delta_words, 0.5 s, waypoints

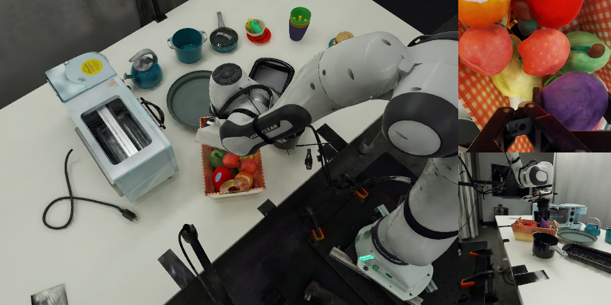R -12 972 521, 0 100 1, -95 -1 33, 62. Camera 1059, -1 89 45, 100 1 0

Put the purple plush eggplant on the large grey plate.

R left 10 up 83 away 15 tipaway 0 close 40
